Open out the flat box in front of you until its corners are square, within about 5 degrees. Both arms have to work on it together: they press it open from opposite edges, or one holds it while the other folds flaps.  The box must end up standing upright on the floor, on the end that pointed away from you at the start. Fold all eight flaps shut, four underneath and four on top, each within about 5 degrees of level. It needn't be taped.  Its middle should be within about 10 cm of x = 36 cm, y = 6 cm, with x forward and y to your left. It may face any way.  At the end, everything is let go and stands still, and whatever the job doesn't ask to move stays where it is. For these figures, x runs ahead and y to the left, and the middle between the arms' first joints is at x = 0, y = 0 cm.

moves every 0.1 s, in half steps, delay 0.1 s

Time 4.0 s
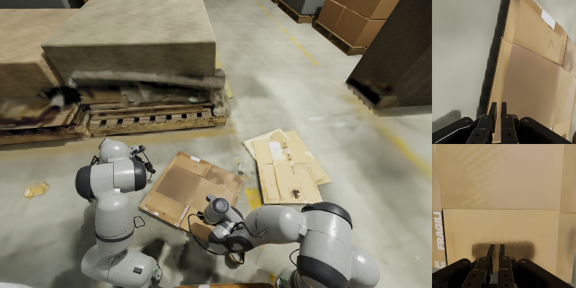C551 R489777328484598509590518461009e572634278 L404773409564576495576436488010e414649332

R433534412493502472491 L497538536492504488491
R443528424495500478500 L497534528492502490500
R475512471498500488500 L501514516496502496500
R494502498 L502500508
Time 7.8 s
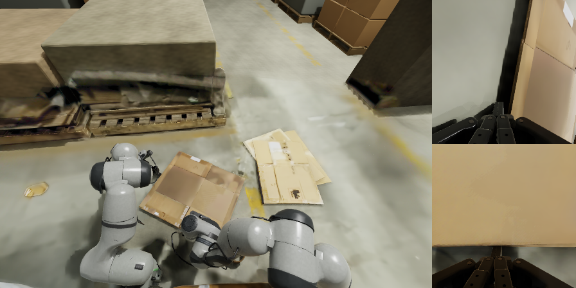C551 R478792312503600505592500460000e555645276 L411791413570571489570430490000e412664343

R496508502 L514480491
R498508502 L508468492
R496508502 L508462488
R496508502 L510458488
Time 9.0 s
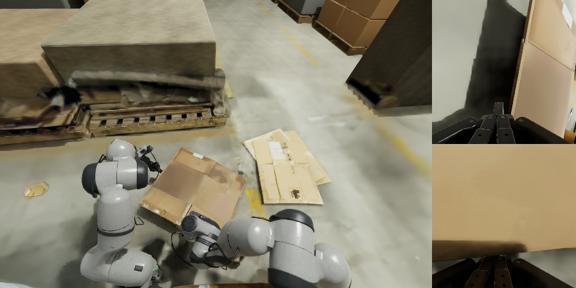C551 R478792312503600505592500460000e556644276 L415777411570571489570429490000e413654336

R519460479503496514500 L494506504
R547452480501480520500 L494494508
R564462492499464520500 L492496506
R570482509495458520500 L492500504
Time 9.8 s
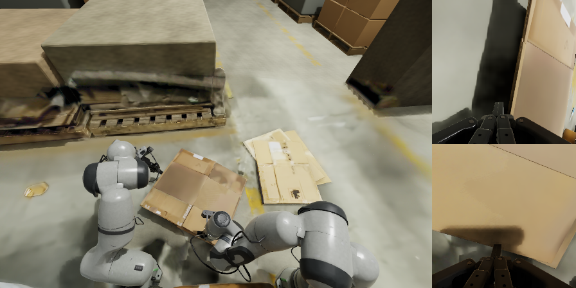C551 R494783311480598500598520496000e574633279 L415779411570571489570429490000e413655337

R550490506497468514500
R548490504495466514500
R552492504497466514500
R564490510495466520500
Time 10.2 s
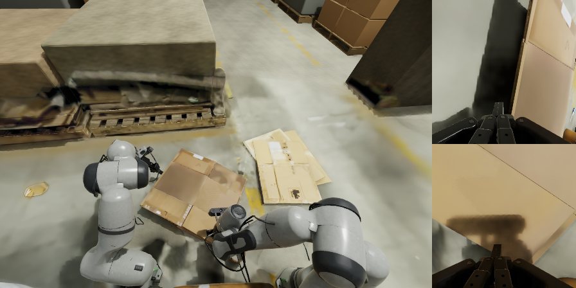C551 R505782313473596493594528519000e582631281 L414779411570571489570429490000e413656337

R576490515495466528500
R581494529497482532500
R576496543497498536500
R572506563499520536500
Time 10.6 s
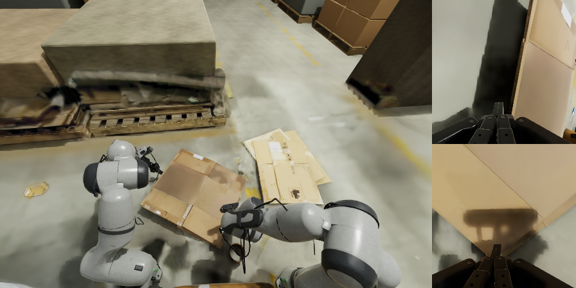C551 R521781318457589485584545531000e589629282 L414779411570571489570429490000e413656337

R563512580497534536500
R553522592497548532500
R544526600495558530500
R535524589499554524500
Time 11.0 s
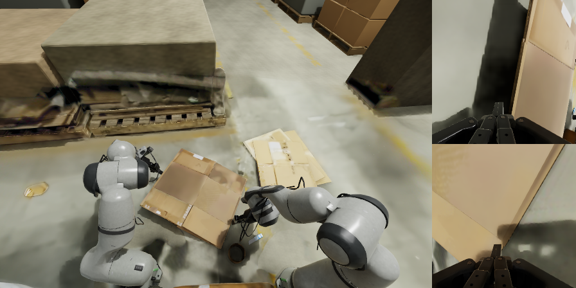C551 R533784334438578499578562505000e595630289 L414779411570571489570429490000e413656337

R523518571499546522500
R505506534500524510500
R496500510
R490494502
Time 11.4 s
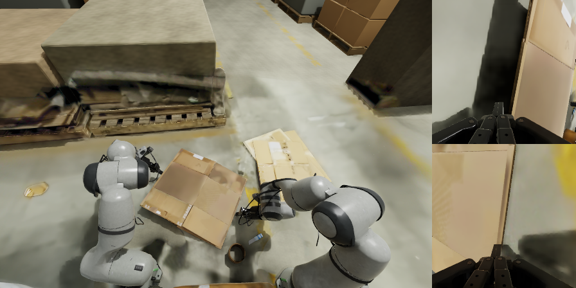C551 R538788346431571516569571484000e599634299 L414779411570571489570429490000e413656337

R494494502
R500496504
R498496502
hold
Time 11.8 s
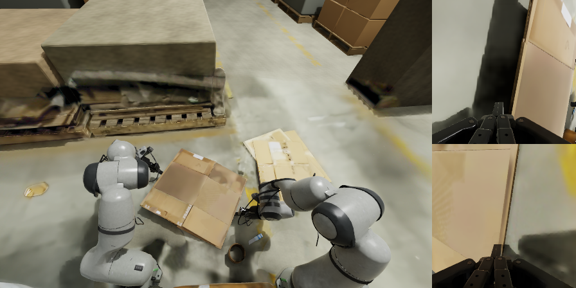C551 R537787346431571515569570485000e598634299 L414779411570571489570429490000e413656337

hold
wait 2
R510508498 L510506500
R520518497 L520514503
R510522500 L518514503
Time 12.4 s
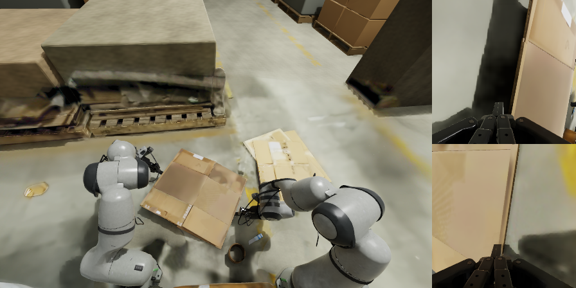C551 R538788346431571515569570485000e598634299 L415780411570571489570429490000e413656337

R494522504 L508506504
R486516507 L500498502
R492514506
R496512506
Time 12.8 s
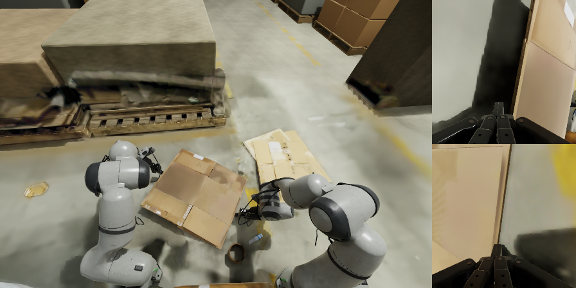C551 R538791346431571515569571485000e598636303 L416781411570571489570429490000e414656338

R498514504
R498512502 L510486496
R498512502 L518474493
R498512502 L522464489
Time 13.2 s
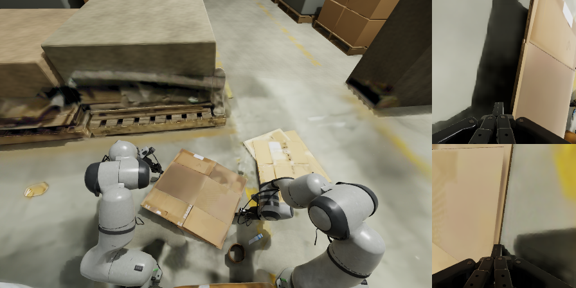C551 R537792347431570515569571485000e598637304 L418780411570571489570429490000e414656337

R500500500 L500500500
L500500500500500500500
hold
L504486502
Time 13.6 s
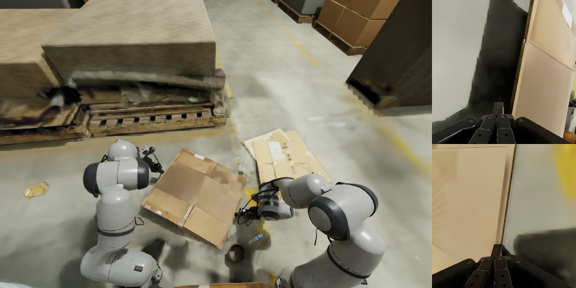C551 R537791346431571515569571485000e598637304 L418778411570571489570430490000e414654336

L502494498
L500504496
hold
hold
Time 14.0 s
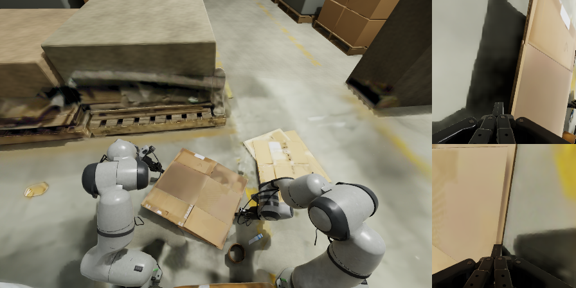C551 R537791346431571515569571485000e598637303 L418777411569571490570430490000e414653335

hold
R502506496500502502500 L508500494
R502510492 L512504492498504498500
R500512492 L514504491
R500516494 L514504493
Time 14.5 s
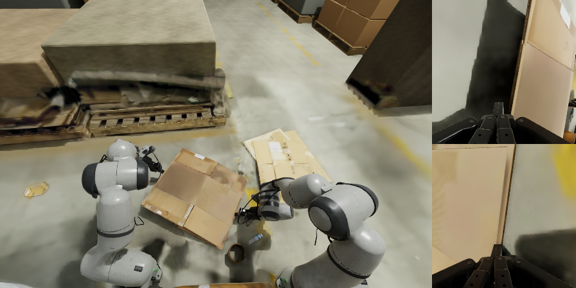C551 R537791346430570517568572484000e598637304 L419777411570571489570430489000e414653335

R500516494 L514500495
R500514494 L516496493
R500514494 L520490491
R500514494 L522488491
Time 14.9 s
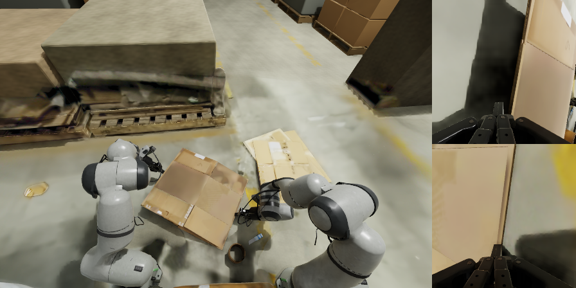C551 R537791346430570517568572484000e598637304 L419776410570571489570430488000e414652334

R500514494 L526480489
R500514494 L528474489
R500514494 L535460485
R502512494 L535454485
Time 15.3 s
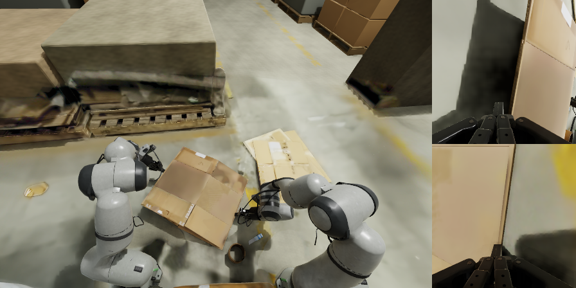C551 R537791346430570517568572484000e598637304 L422771409570571489570429488000e415649331

R504510492 L541438481
R506508490 L535426485
R508504490 L551412476
R508500490 L565412468
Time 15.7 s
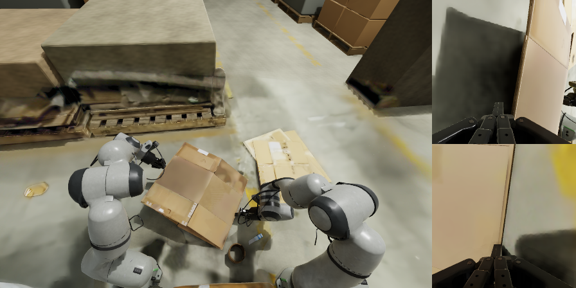C551 R538791346430570517568572484000e598637304 L430756406570570488569429488000e416640321

R508496490 L579424463
R506492492 L588434459
R506492496 L594452457
R508492496 L596458457
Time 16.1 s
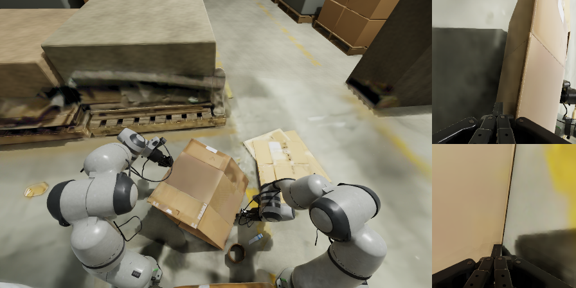C551 R539791345431571516569571484000e599636302 L447740398570570487569429488000e417631305

R510496494 L598482458
R510496494 L598502460
R506498496 L585530467
R504496498 L571542475
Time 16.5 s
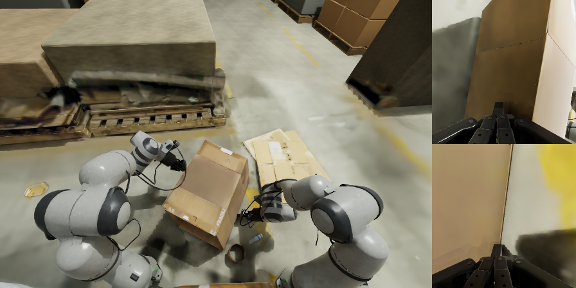C551 R541791344431571516569571484000e599635301 L468737388570570487570429488000e417627295

R502496498 L540538487
R502496498 L524528495
L506512504
L502506506
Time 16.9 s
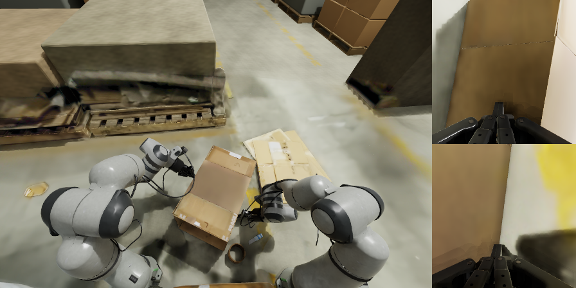C551 R541791344431571516569571484000e599635301 L476743384570570487570429489000e420627295

L500502506
L500502506
L500502506
L500502506
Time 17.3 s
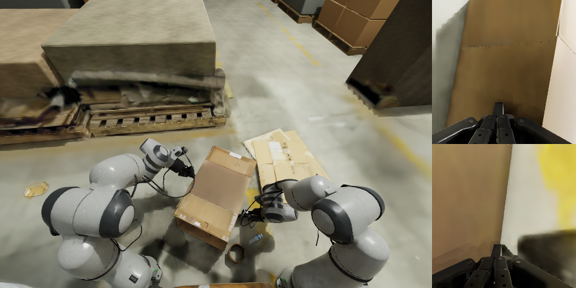C551 R541790344431570516568571484000e599635301 L476744384570570487570429489000e420627295

L500502506
L498500504
hold
hold
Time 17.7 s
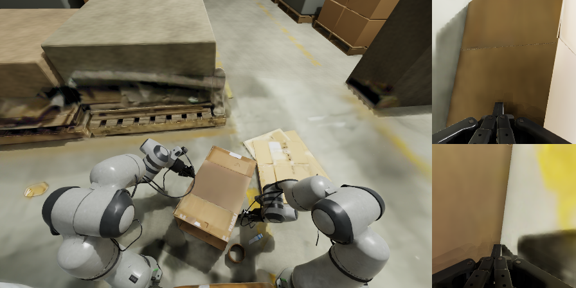C551 R541790344431570516568571484000e600635300 L476744385570571488570429489000e420628297

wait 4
R517490519500504502500 L501508520498504498500
R535480537502506504500 L505516540498506496500
R556466566502508508500 L509528570496512492500
R561462576502510510500 L513532583496514490500
R559458588502510510500 L515532589496516490500
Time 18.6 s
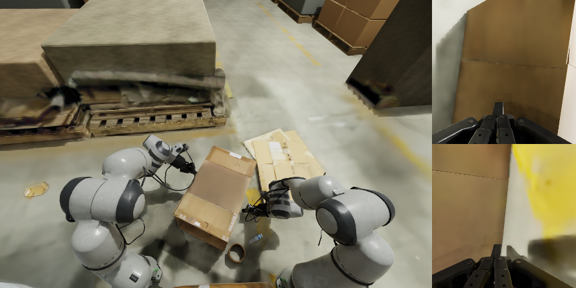C551 R550785353429567521565574482000e603633298 L477748394572568483566426486000e424633308

R549458588504510510500 L517532585498516490500
R539460589502510508500 L529530579496516490500
R537460593502512508500 L537532579496514490500
R530460599502510510500 L547532578496516490500
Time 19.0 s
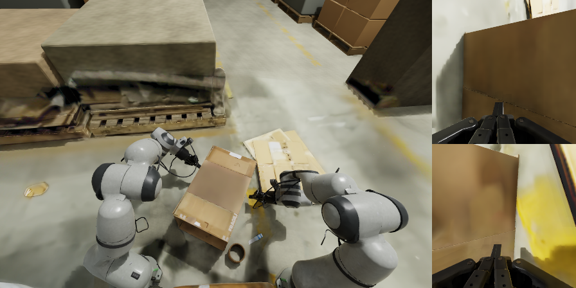C551 R560776373426561528558579479000e608633298 L482755411574562474559422480000e429648328

R524460605504510510500 L553532574496516490500
R487482570500504506500 L557516530496510494500
R449500532496498502500 L556504488496506500500
R428508501492490502500 L548490454494508504500
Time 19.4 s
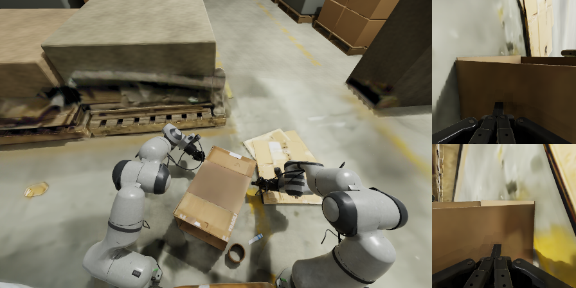C551 R562769389424556533552583477000e610635301 L493761421575557465552418477000e432664341

R438504504492488502500 L538494449492512506500
R450502488488482506500 L518502447488518506500
R451504476486480505500 L508502444486520505500
R461502469486478505500 L498500450486522507500
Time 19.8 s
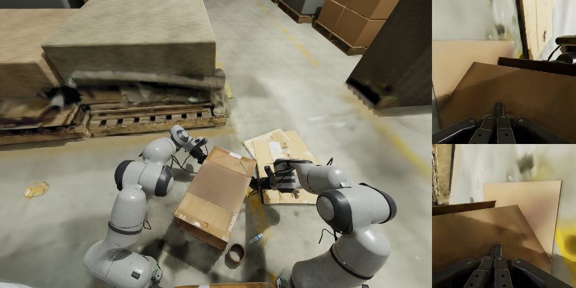C551 R549769387420556520552582477000e608637305 L499760410569556454552418477000e435663339

R471502467486480505500 L492500458488522508500
R481502471492488504500 L487500468494512504500
R489504480 L489498476
R493504486 L493500484
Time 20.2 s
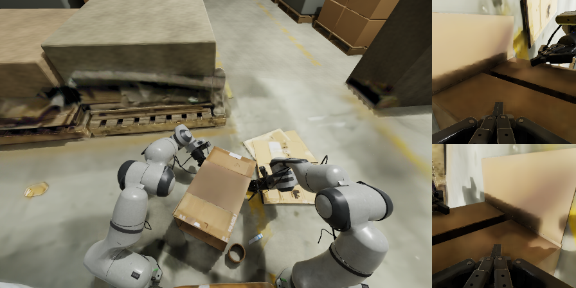C551 R544769381417555507552582477000e608638306 L498760402561555442552418477000e436665340

R494502492 L498498492
hold
R498502502
R498502502
R498502502
hold
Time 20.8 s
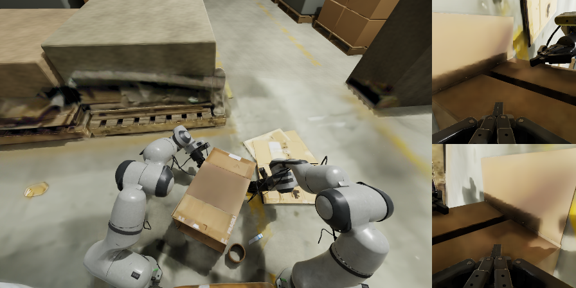C551 R543769379417555506552582477000e607638306 L497760401561555443552418477000e435662339

hold
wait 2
R528480501502506500500 L483496517500496496500
R556458500504510498500 L469490533502490492500
R588422495508514496500 L448484546503484482500
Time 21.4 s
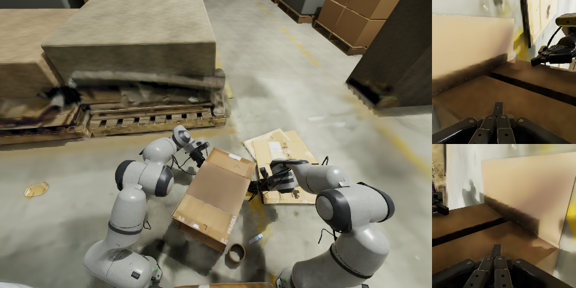C551 R547768380417555510552582476000e607636303 L496760403563555444552418477000e434663339

R592402491510516496500 L440480542505482478500
R570396495510516494500 L447484526503480476500
R544396496508514496500 L458488510501480476500
R513382514506512496500 L467492485499480474514
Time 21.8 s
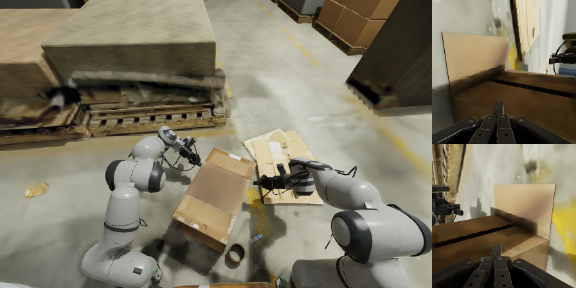C551 R563748380421556524552582477000e607627282 L484757411577545455542411482000e425662341

R503364532508512496500 L467494471497478474510
R488394548504508496500 L468492451497478472523
R480438553502506496500 L472492441497480474513
R448490558 L476494435495482476526
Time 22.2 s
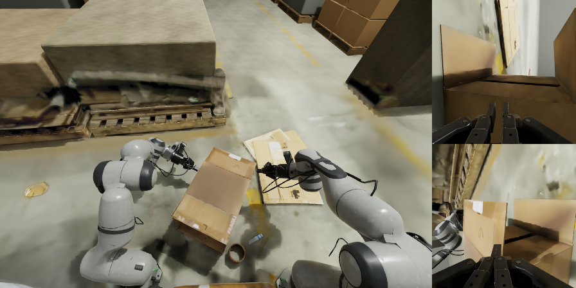C551 R563724388425557533552582477000e603624266 L477756404590528467526404489018e418657338

R422498559 L480496439495484478516
R439542530494494502500 L482496437497484478526
R484578507492490504500 L484498435497484480518
R509594482490486506500 L487498429495484482522
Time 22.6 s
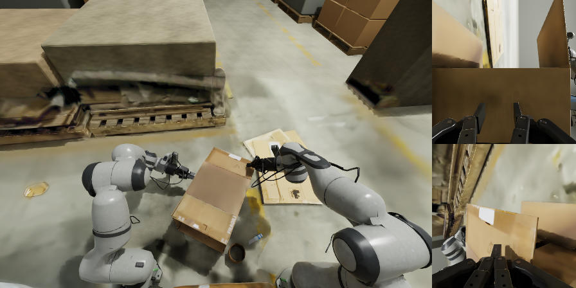C551 R550728396424558530553582476000e603626277 L472756391596512476511401496047e413653335

R493578472490484506500 L487500427495486484512
R472556451490482504500 L490500438496490488517
R472548441490482504500 L494500450496492490508
R480530447492486504500 L501496478498496496506
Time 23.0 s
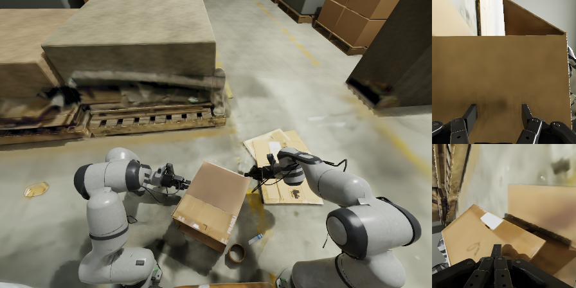C551 R548745388419556517552582476000e606629288 L470756377599501484501400500068e410650332

R484514457494490502500 L502498496
R531504465510506510514 L500496504
R579504465521522517500
R584506447529526531516
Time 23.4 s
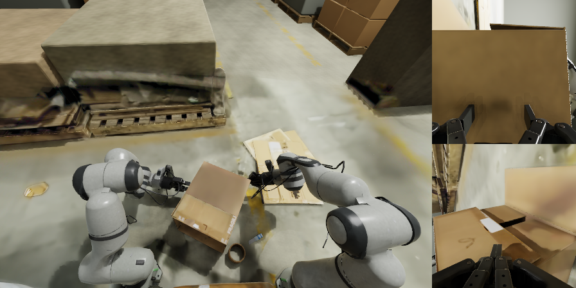C551 R550749380416552517548585478006e606629288 L470756375599500485500400501071e410650332

R543508431529516539507
R491522404522508543528
R476532383518504543524
R450526382517498537540
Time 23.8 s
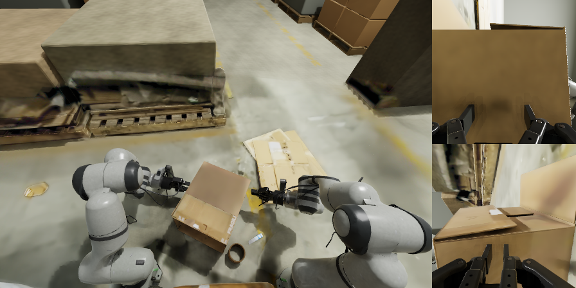C551 R555753359408518534517598492029e612631291 L470756375599500485500400501071e410649332

R438520398515494531531
R437510428509490520531
R444508448505492514522
R473500477504496506513
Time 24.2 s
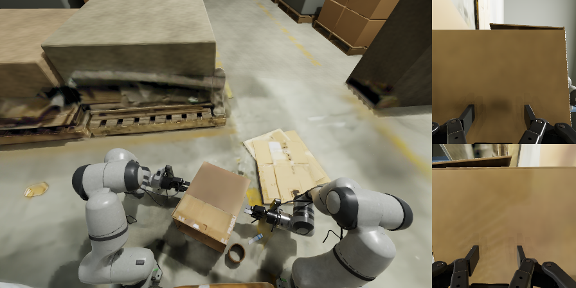C551 R543756342405501530500600500065e616637304 L470756375599500485500400501071e410649332

R490498494
R504496502
R502496500
R500496498
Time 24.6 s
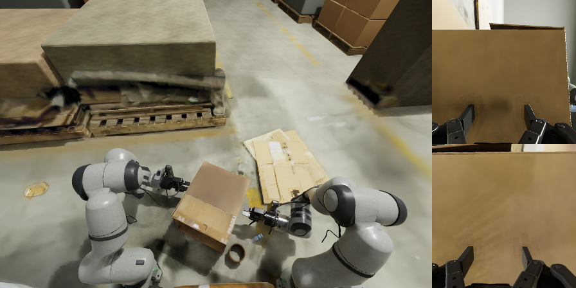C551 R542756342405499530500600500070e616638306 L470756375599500485500400501071e410649332

hold
hold
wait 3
R492502506 L510502496
R484504511 L518504491
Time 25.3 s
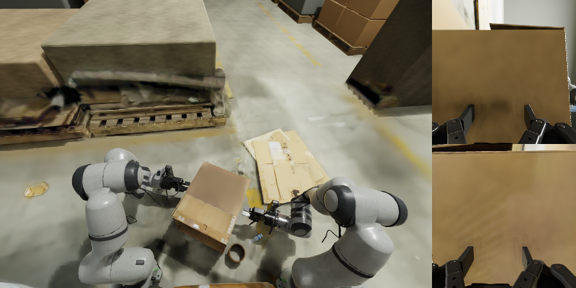C551 R542756341405499530499600500070e616638306 L470756375599500485500400501071e410649331

R482504513 L520504491
R484506509 L514500495
R492504506 L506498498
R492504506 L506500496
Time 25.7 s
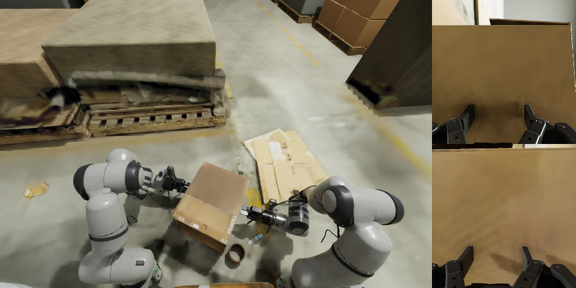C551 R539756343404499529499600500070e614639307 L473756374599500485500400501071e411649331

R492504506 L508500496
R490504506 L510500496
R490504506 L510500496
R490504508 L510500496
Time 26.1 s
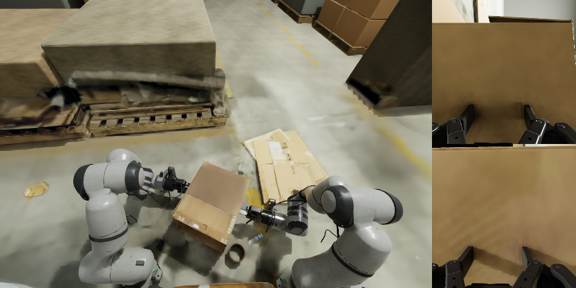C551 R538756343404499530499600501070e614639307 L474756373599500486500400501071e411649331

R490504508 L508500496
R490504508 L508500496
R490504506 L508500496
R490504506 L508500496
R490504506 L508500496
R490504506 L508500496
R490504506 L508500496
R490504506 L508500496
R490504506 L508500496
R490504506 L508500496
R490504506 L508500496
R490504506 L508500496
R490504506 L508500496
R492486508492502502500 L512482496492500502500
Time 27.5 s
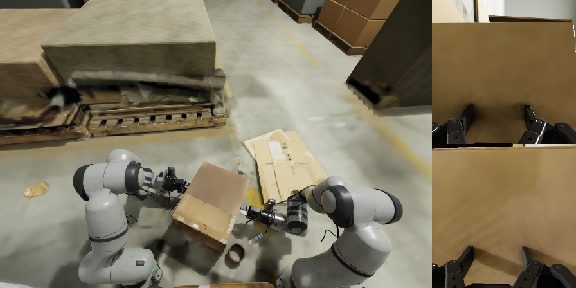C551 R538756343405499530499600500070e614638306 L474756373599501486501400501071e411648330

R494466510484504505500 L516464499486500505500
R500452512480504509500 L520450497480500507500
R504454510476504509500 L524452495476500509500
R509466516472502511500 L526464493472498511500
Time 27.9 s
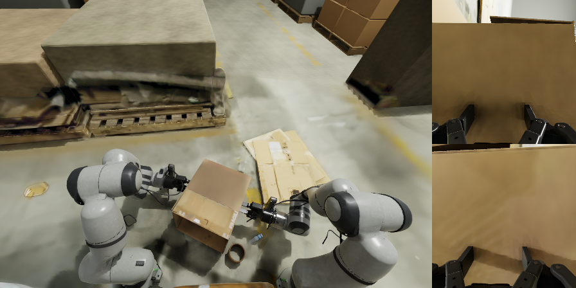C551 R539749345405498533494599488070e612634299 L475750374599504487506401512071e412643324

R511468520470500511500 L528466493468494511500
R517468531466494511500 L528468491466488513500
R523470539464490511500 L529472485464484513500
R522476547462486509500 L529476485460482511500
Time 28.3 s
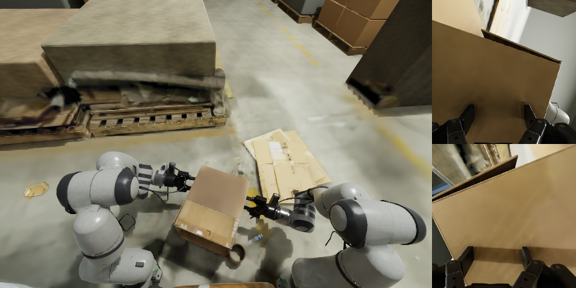C551 R544743350405499532487592463070e611630292 L478743374599511493513408536071e414636314

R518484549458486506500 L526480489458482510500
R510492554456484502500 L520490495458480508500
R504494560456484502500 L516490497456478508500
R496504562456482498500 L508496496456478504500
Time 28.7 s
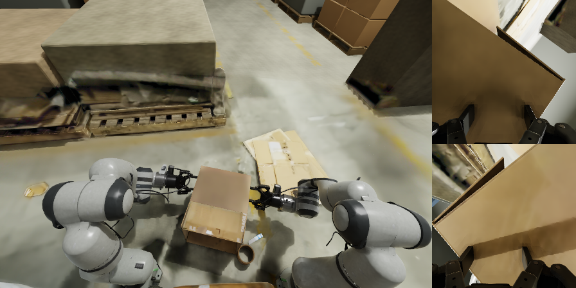C551 R549739360403504523488575435070e613630291 L480740374598519505511425565071e415630303

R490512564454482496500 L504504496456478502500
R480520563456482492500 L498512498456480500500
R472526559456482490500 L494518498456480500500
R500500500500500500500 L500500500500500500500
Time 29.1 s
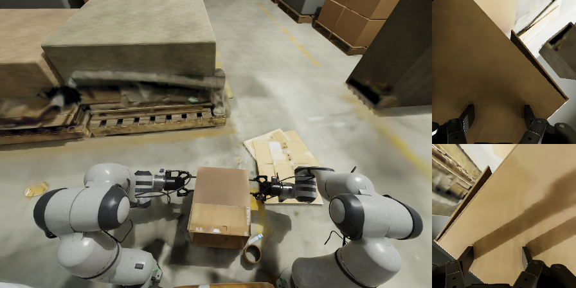C551 R549740369401510512495557418070e614632296 L478741374597522513502445584071e415628297

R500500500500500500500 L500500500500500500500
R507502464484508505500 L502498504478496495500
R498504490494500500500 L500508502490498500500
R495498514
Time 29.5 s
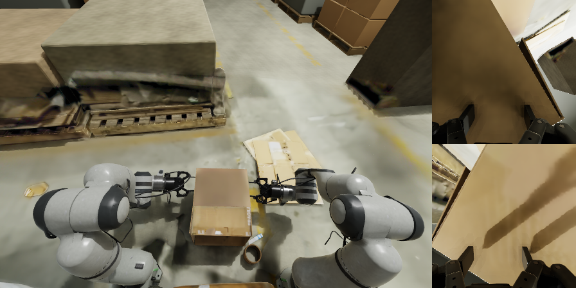C551 R549740367401510512495552415070e614632296 L478742374596523514499452588071e415628297

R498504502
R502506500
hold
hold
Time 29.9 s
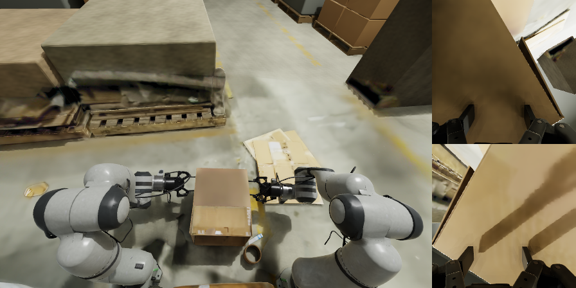C551 R549740368401510511496552415070e614632296 L478742374596523514499452588071e415628297

hold
hold
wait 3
R512504500 L486504499
R526508499 L474508499
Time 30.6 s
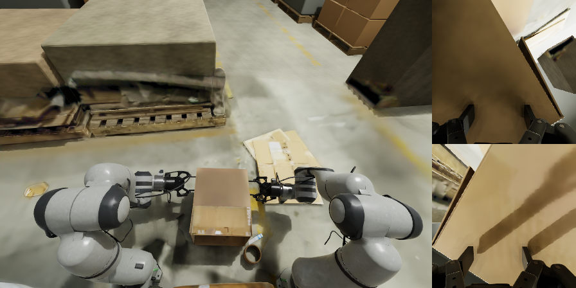C551 R549740368401510511496552415070e614633297 L478742374596523514499452588071e415628298

R524516499504500500500 L476514499504500500500
R510518496508500500500 L490518496510500500500
R498522494516502499500 L502522490518500501500
R500520494524504497500 L501522486526500499500
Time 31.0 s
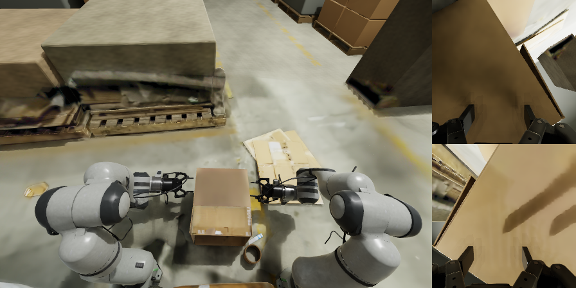C551 R553744367401510512496556417070e616634299 L475745373596522514500447585071e414629300

R502522490536506497500 L499522480538500499500
R502524488544506496500 L497524480546500498500
R503528484552508494500 L497524474554500498500
R501526482558508494500 L497526472562500498500
